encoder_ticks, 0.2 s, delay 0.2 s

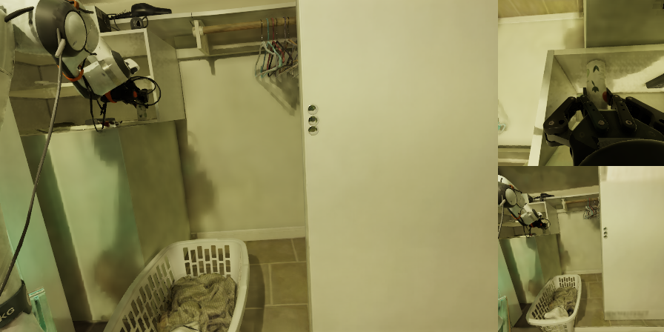R joints 7 19 45 -93 -43 155 36, 577 -571 890, 50 -61 -62, 78 63 1, 41. Camera -591 -78 833, 70 -68 -22, -71 -70 -9
2123,2268,2554,993,1555,3806,2463,41

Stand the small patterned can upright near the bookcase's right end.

2121,2266,2555,989,1555,3809,2464,69
